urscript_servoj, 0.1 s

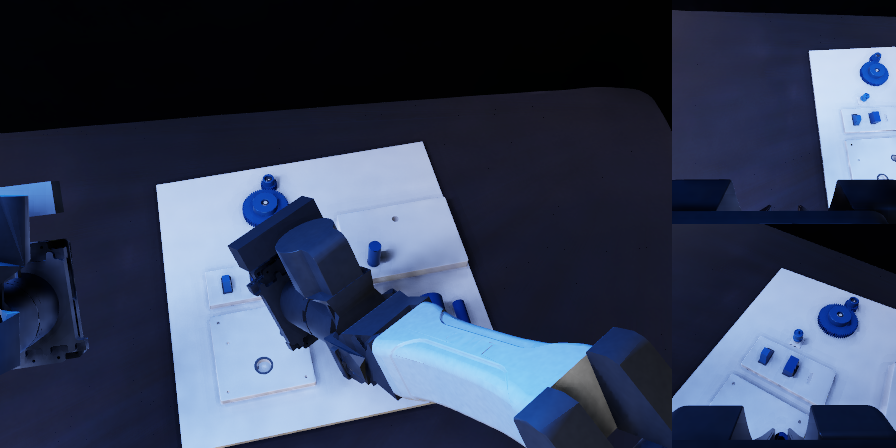R joints 31 107 64 5 1 -1, 411 -3 64, 67 40 -62, 52 -85 2, 9. L joints -9 81 73 -43 -6 -7, 346 210 190, 63 1 -78, 2 -100 0, 23. Camera -3 3 823, 57 -9 -82, -15 -99 0
servoj([0.5490, 1.8659, 1.1091, 0.0849, 0.0136, -0.0250]) # right
rq_move(223) # right
servoj([-0.1517, 1.4167, 1.2720, -0.7533, -0.1061, -0.1295]) # left
rq_move(177) # left

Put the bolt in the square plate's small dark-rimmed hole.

servoj([0.5475, 1.8688, 1.0802, 0.1161, -0.0059, -0.0048]) # right
rq_move(255) # right
